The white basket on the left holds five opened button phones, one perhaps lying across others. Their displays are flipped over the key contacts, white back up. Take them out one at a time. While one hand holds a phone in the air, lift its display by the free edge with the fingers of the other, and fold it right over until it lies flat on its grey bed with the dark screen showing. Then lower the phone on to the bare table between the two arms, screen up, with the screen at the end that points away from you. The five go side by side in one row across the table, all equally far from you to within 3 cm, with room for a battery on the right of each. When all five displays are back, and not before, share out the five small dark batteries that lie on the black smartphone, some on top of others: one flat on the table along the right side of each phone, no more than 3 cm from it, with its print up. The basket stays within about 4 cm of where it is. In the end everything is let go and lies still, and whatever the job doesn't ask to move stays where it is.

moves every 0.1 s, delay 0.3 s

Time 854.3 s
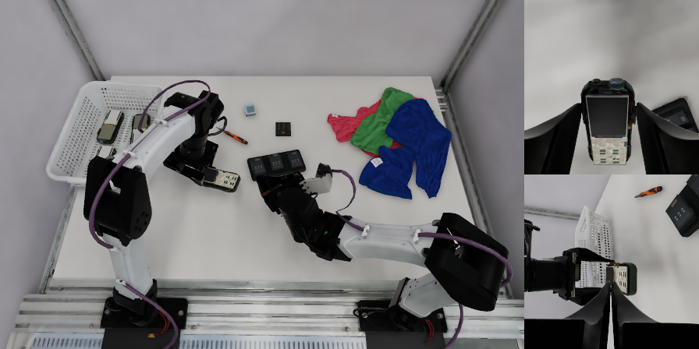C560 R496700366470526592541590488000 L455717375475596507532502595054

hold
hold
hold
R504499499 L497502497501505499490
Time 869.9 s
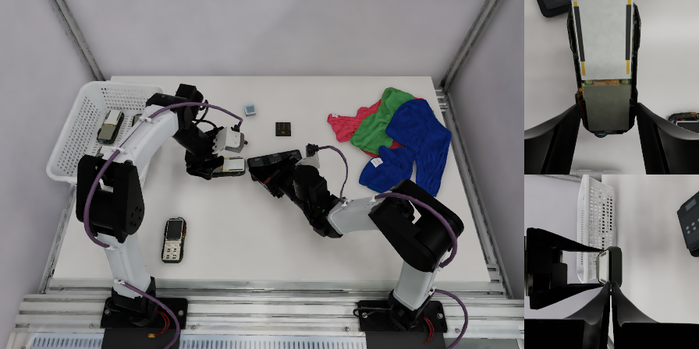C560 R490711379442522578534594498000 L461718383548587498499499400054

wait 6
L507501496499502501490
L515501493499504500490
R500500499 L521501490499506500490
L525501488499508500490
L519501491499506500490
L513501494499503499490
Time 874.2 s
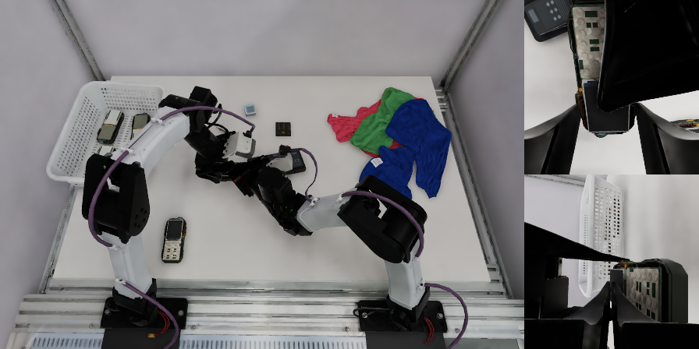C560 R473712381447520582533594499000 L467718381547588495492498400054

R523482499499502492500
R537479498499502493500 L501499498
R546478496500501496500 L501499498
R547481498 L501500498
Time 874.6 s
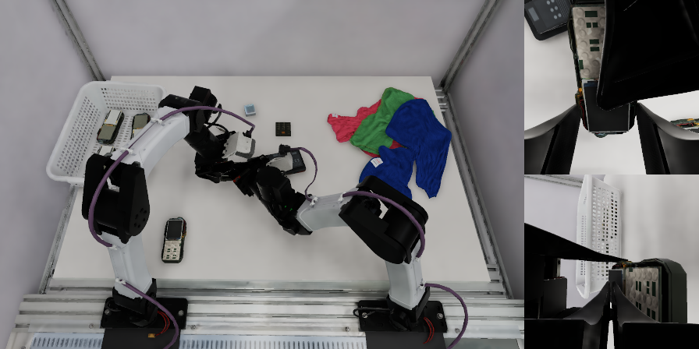C560 R474712381448523582537593497000 L467718381547588495492498400054

R546484496 L501500498
R541486494500499498500 L501500498
R538486492500498498500 L501499498
R532485493 L502499499
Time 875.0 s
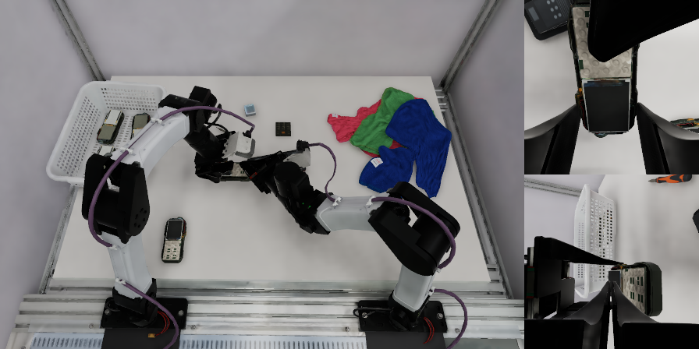C560 R487707381452525584539592496000 L467718381547588495492498400054

R527486494501497498500 L502498499
R522490494500497498500 L502499499
R519492494500497497500 L501499500
R517493494500498498500
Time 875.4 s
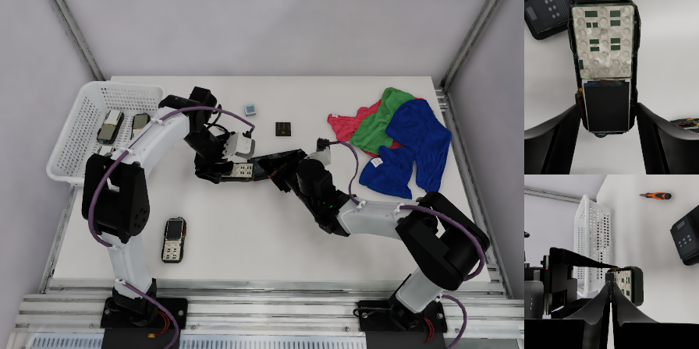C560 R498703380452525584540592496000 L467719380547588495492498400054

R514494494
R513494495
R513494496
R510493496
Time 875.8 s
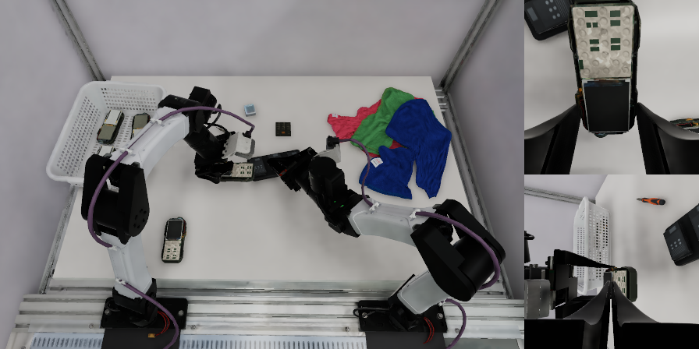C560 R503702380452526584541591496000 L467718380547588495492498400054

R510492496
R509492496
R509493496
R507494497
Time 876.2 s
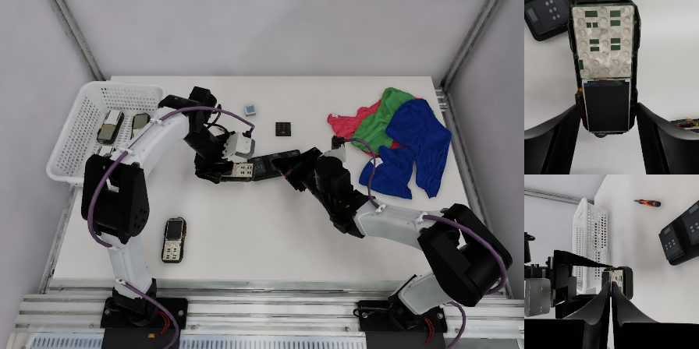C560 R505701379452526584542591496000 L467718380547588495492498400054

R505495497
R504496497
R504495497
R504495497
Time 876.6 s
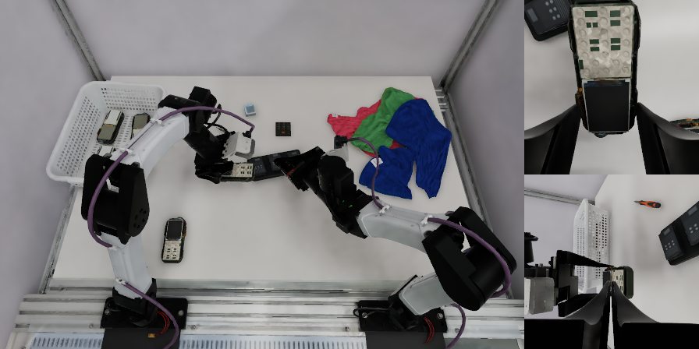C560 R506701379452526584542591496000 L467718380547588495492498400054

R504495498
R503497499
hold
R500502500
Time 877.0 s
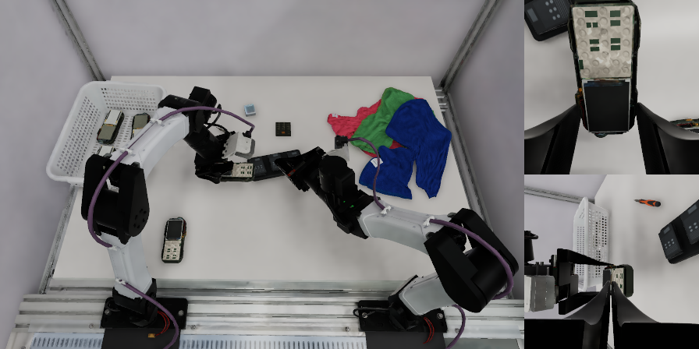C560 R507700379451526583542591497000 L467718380547588495492498400054

hold
hold
hold
hold
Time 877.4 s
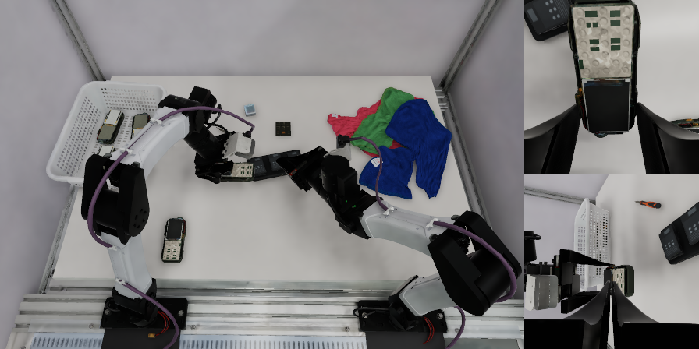C560 R507700379451526583542591496000 L467718380547588495492498400054

R504498500 L499506497502501500490
R508497499 L497512494505501501490
R509497499 L493529486509502503490
R507497499 L489540481514503504490
R502498499 L491538490512502505490
L497532503509502505490
L502524516506501504490
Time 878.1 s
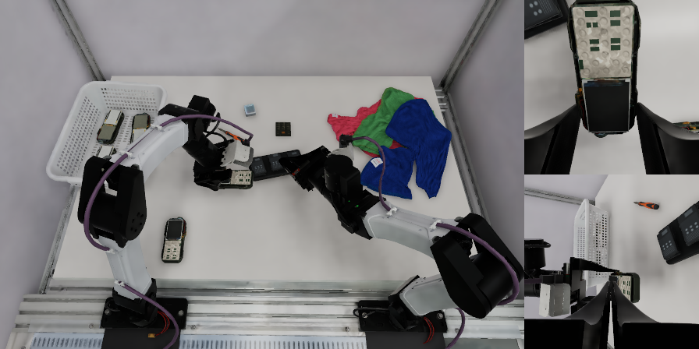C560 R510699379452526584542591496000 L464726374546589494491498400054

L501527513502501504490
L499529506498501505490
L498527503497501506490
L498520502498501505490
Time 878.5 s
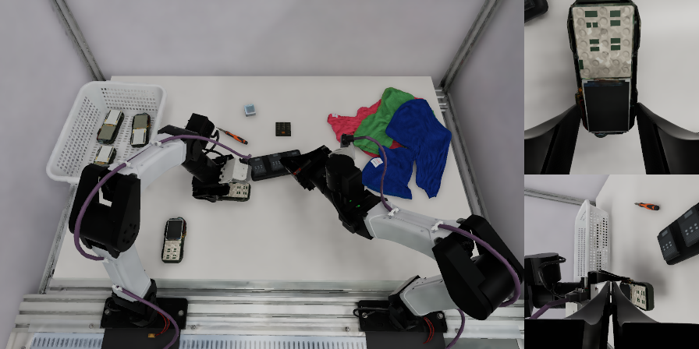C560 R509699379451526583542591496000 L464732373545589499490504401054

L498516503498501505490
L499511503499501504490
L499509504500500504490
L499506504501500503521
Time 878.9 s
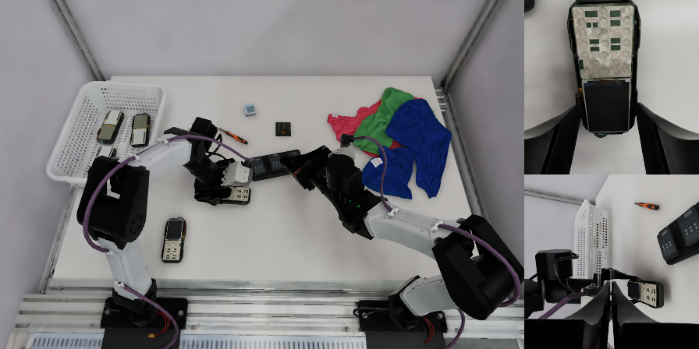C560 R509699379451526583542591496000 L464737373543590495490499401054

L499505504501500503521
R498501500500498496500 L499503504501500503518
R496502499500496493500 L499502504501500503500
R487504499501490482500 L499485502
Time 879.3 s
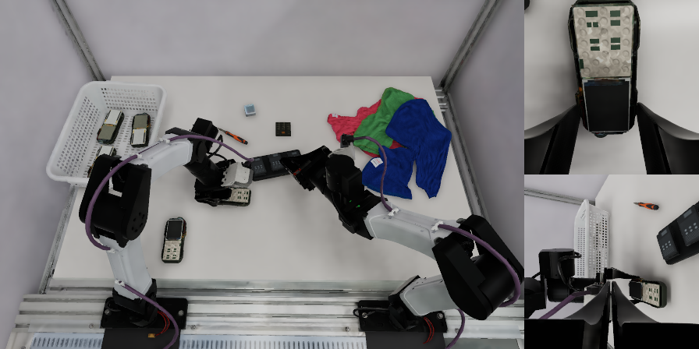C560 R510699379451526583542591496000 L464738373543590494490498401073

R479503500502484474500 L499469500
R471500501504478467500 L491454502500496502500
R468508500504474463500 L481445500499492503500
R467523494502470459540 L460440500499482504500
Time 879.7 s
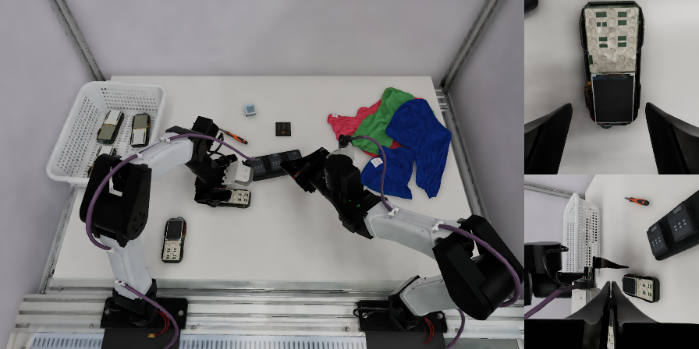C560 R509701378450532580553585499000 L464735375542591496489500401074

R468531490501468458540 L442437502499473504500
R469532490502465458540 L427438505498466504500
R469529490503463460537 L423439505497463504500
R469528490503461462533 L423445504497461504500
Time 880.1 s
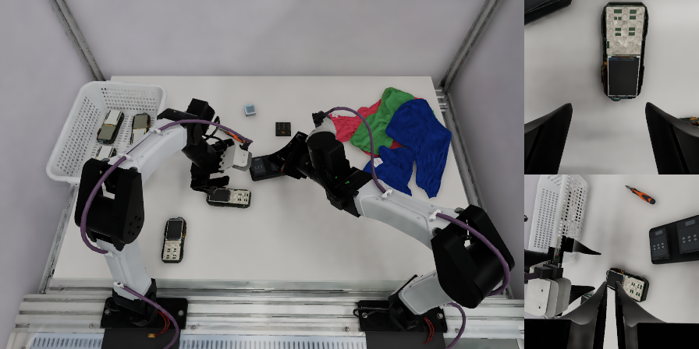C560 R499700380444545570575563519037 L458719379542591502499502400074

R470528489503460463520 L422452502496460504500
R471530487503458466500 L417467502496456503500
R472531486503457467500 L412479504496453503500
R473532486502455470500 L410496507496451502500
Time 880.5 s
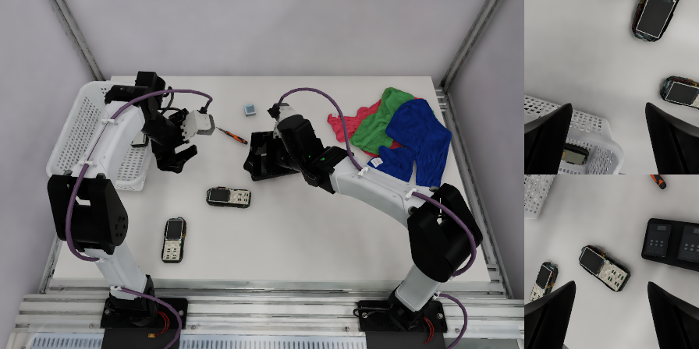C560 R490705379442562553580534549074 L435702385536591518535504406074

R473532486502454471500 L409506510497450501500
R473532485501452474500 L409515515498450500500
R474532483500451475500 L406519520500449501500
R477533482498455479500 L414516522502453502500
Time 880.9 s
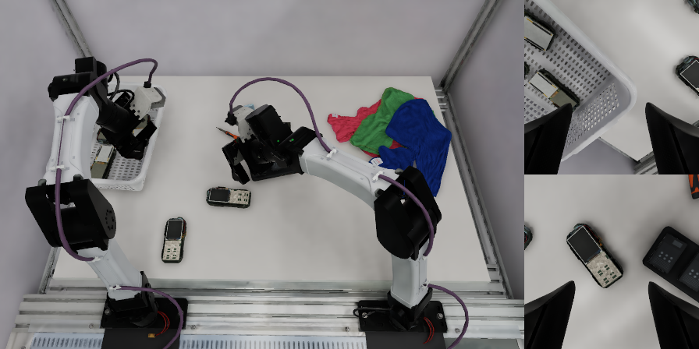C560 R480711379444576534561510579074 L407696386524592531573504431074

R482533481497459482500 L423513522503457502500
R492534480496471486500 L449518516503470502500
R499533482495481490500 L470523511503480502500
R502526484495489494500 L486541506502489502500
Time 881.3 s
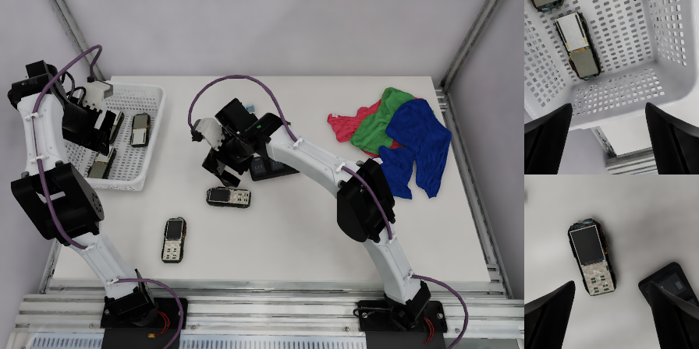C560 R471718378449585515524498597074 L381701389508593536595503470074

R499519488496494497500 L493558503501493501500
R498518489496496498500 L494556502502495502500
R498516490496498498500 L491542506504496503500
R496512491497498499500 L489524510506496505500
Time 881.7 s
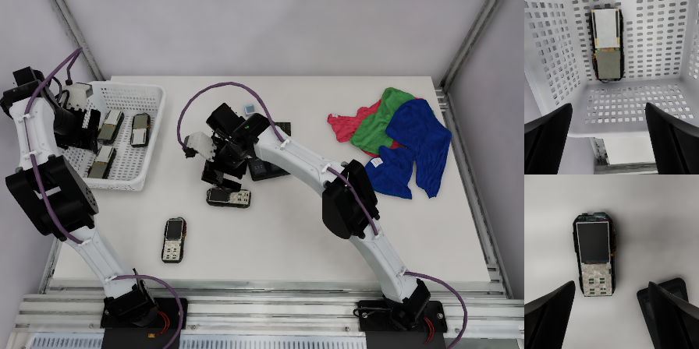C560 R471723376453588507510497599074 L376713390504593536599502483074

R495509492497498500500 L489515510506496504500
R494509493497498500500 L491511505504496503500
R495508493497499500500 L493509501502496502500
R495508494 L495507499501496502500
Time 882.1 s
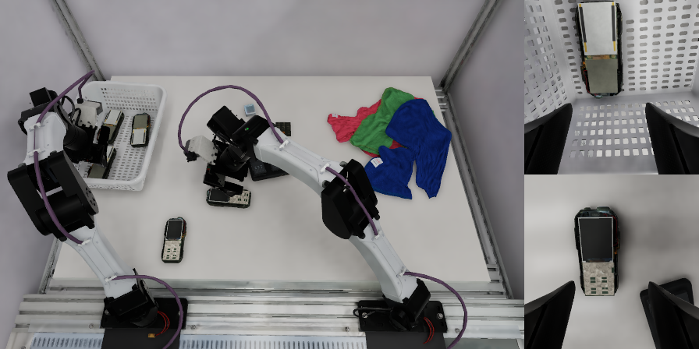C560 R472725376455589506509498600074 L376723391503593538599504484074

R497507496 L496506498500496501500
R499505498 L496506497500496501500
R500502501 L496506497500496501500
L497505497499497501500
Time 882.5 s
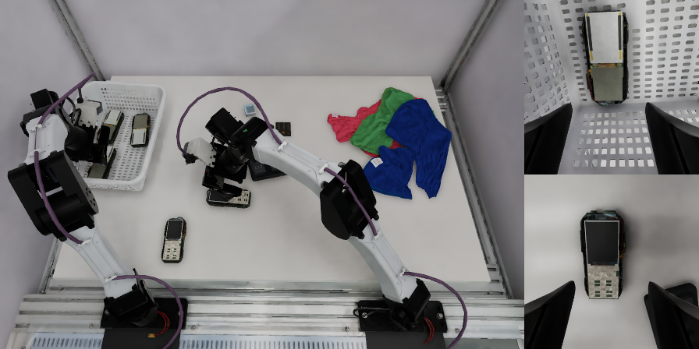C560 R471726374455589503507500600074 L375724392502592540599505484074

R501499502 L497502498
R500498502 L498499500
R500498502 L498498500
R500498502
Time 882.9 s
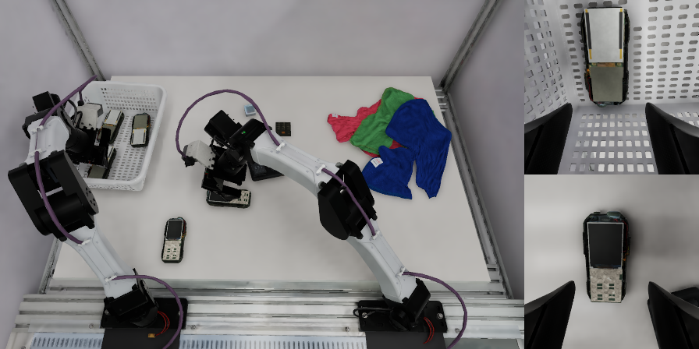C560 R471727373455589502507501600074 L375726391500592539599505486074

R500498502
R500498502
R500498501
R500498501
R500498501
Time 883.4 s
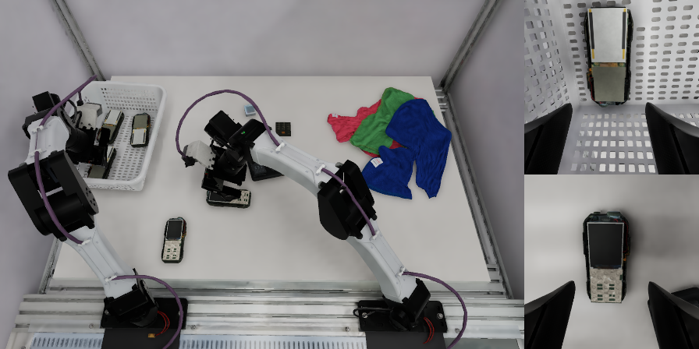C560 R471727373455589502507501600074 L374726391499592539599506487074

R500498501
R500498501
R499498500
R499498501
R499498501
R500498501
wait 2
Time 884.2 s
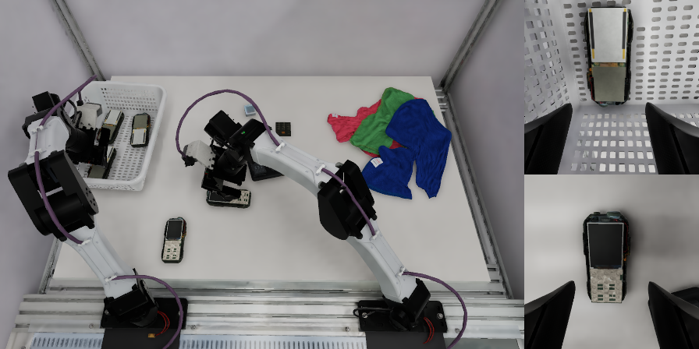C560 R471727373455589503508501600074 L374726391499592539599506487074

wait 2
R501506497 L500506502
R500511495 L499513503
R500518493 L498523503
R500521491 L498532503
R498513493 L500531501
R496507495 L500532501
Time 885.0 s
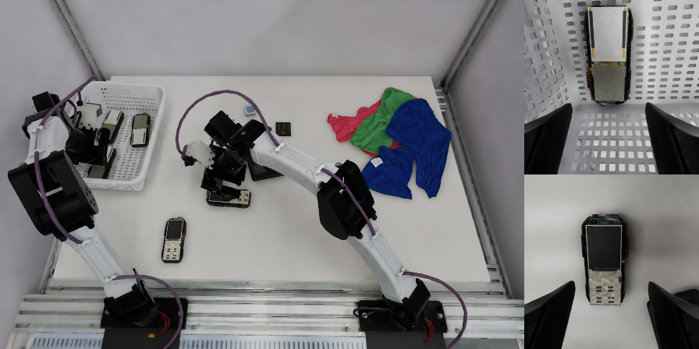C560 R471730373455589502508502600074 L374726392499592539599507487074

R496504498503500502500 L500532502
R497506498 L501534501
R499507497 L501535499
R499502498 L501530499
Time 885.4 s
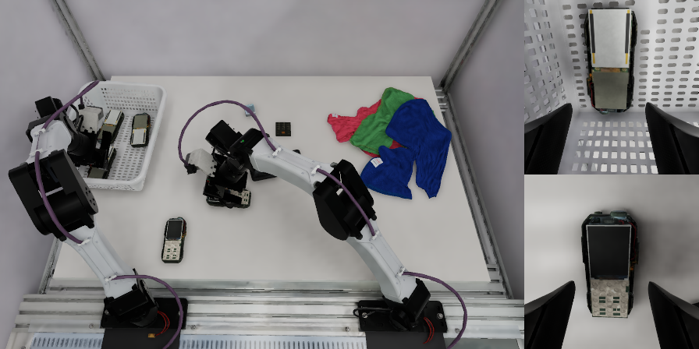C560 R471736372455590502508502600074 L374730392498591541599507487074

R499502498 L501526499
R499502498 L501524499
R500501497 L502522498
R501503496 L502522497
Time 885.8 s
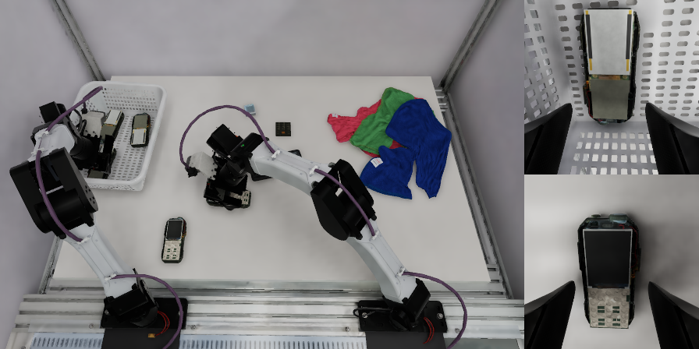C560 R471739372455589502509502600074 L374734392498591540599507487074

R501505496 L503521497498500498500
R501504496 L503520497498500498500
R501505496 L503520496497500498500
R502507495 L503519496497500498500
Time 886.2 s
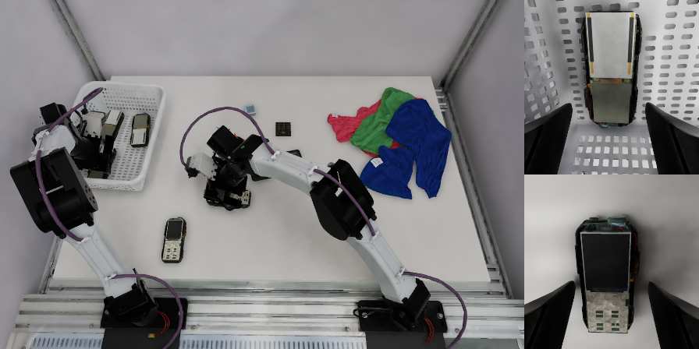C560 R470740372454589503509501600074 L373735392498591541599508488074

R502506495 L503517497497500498500
R503506494 L502512498
R504506494 L501504500
R504506494 L501502500
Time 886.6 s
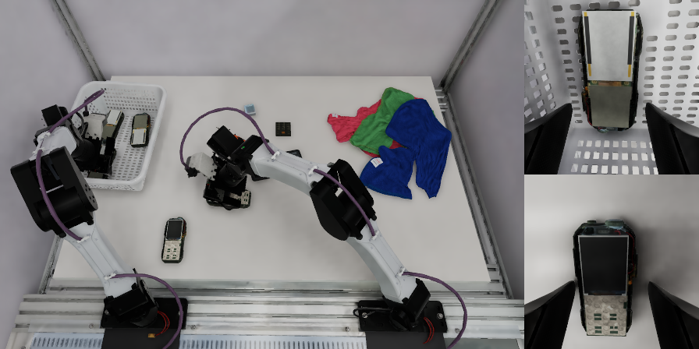C560 R470740373453588504509501600074 L374739392499592539599507487074

R504506493 L501502500
R504506494 L501502500
R504506494 L501502500
R504506494 L501502500
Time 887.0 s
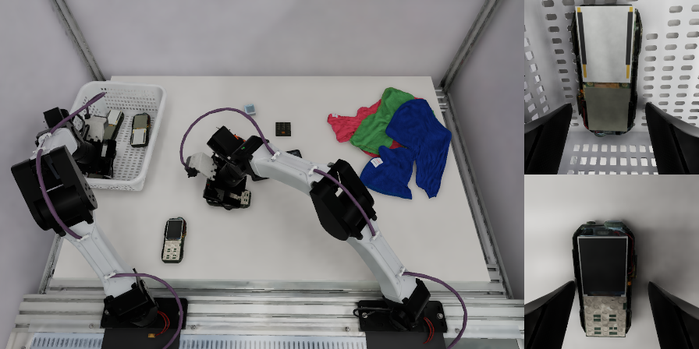C560 R470740373453588504509500600074 L374739391499592539599506487074

R504506494 L501502500
R504506494 L500502500
R504506494 L501502500
R504506494 L501502500
R504503492 L501502500500500500466
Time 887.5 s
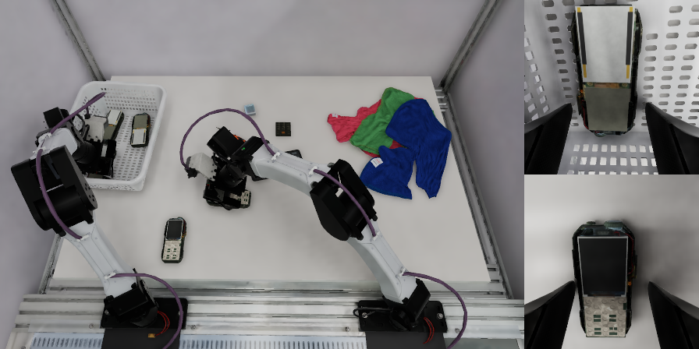C560 R470740373453588505509499600074 L374739391499592539599506487074

R503501491 L501502500500500500466
R503500489498500498500 L500502500500500500475
R503498488498500498500 L500502499500500500486
R503500488498500497500 L500502499500500500486
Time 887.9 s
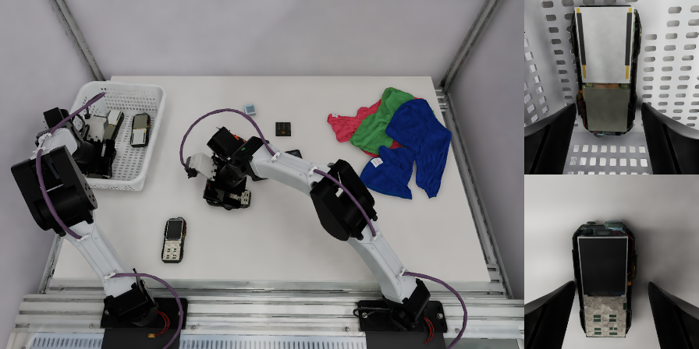C560 R470740373453588505509499600074 L374739392500592540599506487055

R503501488498499497500 L500502499500500500486
R504504489498499497500 L500500499
R504506490498499497500 L500498499
R504506490498499497500 L500480499
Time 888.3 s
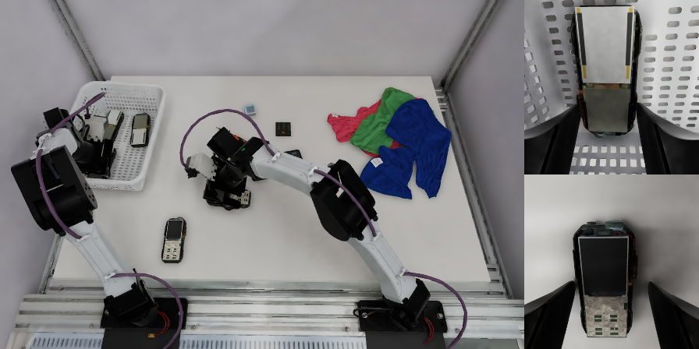C560 R469740372453588505509499600074 L374739392500592540599506487055

R504506490498499497500 L500463499
R504506490498499497466 L500439499
R504506490498499497466 L499416500
R505506491498499497475 L498397502503500502490
R505503491498499497486 L501389497503500502490
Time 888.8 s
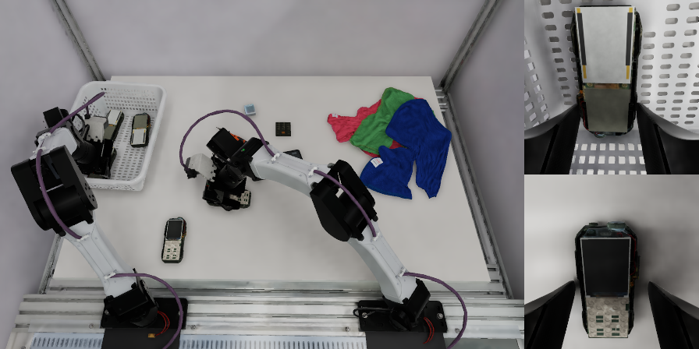C560 R469740372453588505509499600065 L375737391501593537599504487055

R506503491498499497485 L505400491
R506503491498499497485 L508415486
R505498492498499497490 L526443480499508500490
R505493493 L542462478498516499490
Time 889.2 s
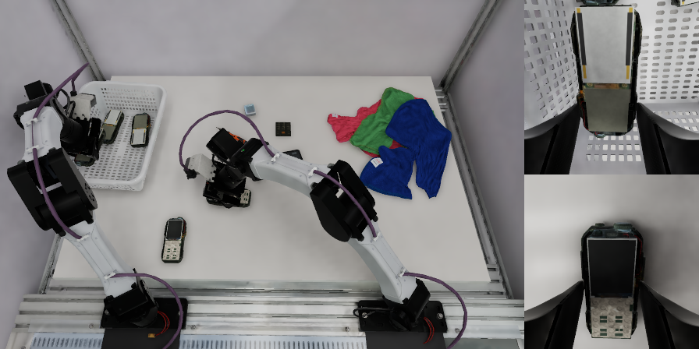C560 R469740372453588505509499600055 L372713396499592540599506487055

R506476494499501498490 L567472478498529499490
R507460496500502499490 L589471481501540499490
R528456491501513500490 L601469483504547499490
R547453487503523501490 L602469483506549498490
